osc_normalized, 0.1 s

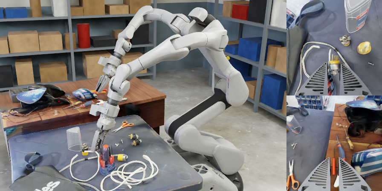R 573 -261 183, 56 14 -82, 23 -97 -1, 24. L 717 284 76, 37 1 -93, -67 -68 -28, 37. Camera 989 1682 864, -33 -88 -34, -94 35 0

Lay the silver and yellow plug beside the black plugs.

[0.000, 0.000, 0.000, 0.000, 0.000, 0.000, 0.58, -0.006, 0.010, -0.006, 0.001, 0.004, 0.002, 0.47]
